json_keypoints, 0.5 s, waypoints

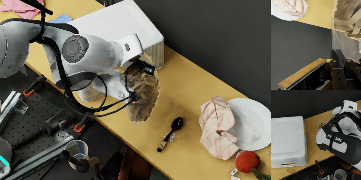R 469 -293 325, 66 -16 -74, -5 96 -26, 5. Camera -137 -742 1287, 44 37 -82, 64 -77 0
{"arm": {"points": [390.1, -273.6, 413.5, 469.7, -305.1, 328.5, 468.4, -281.0, 322.0]}}

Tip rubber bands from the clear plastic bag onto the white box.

{"arm": {"points": [389.1, -276.9, 433.7, 472.0, -305.4, 351.2, 471.1, -286.1, 346.0]}}
